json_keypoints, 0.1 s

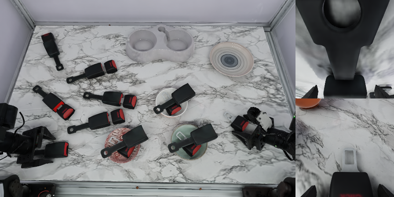R 241 -332 20, 54 63 -55, 75 -66 -1, 80. L 144 340 24, 4 -43 -90, 100 9 0, 77. Camera 1 -6 720, 44 2 -90, 1 -100 -1
{"right": {"points": [175.2, -408.6, 86.3, 203.1, -299.7, 21.2, 278.0, -365.2, 19.7]}, "left": {"points": [138.5, 392.5, 132.1, 192.1, 344.9, 24.2, 95.0, 336.1, 23.9]}}

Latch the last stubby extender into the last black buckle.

{"right": {"points": [177.1, -408.5, 87.5, 206.5, -301.5, 19.6, 280.9, -368.8, 19.9]}, "left": {"points": [136.4, 392.5, 128.6, 190.1, 344.3, 21.0, 92.5, 334.8, 21.2]}}
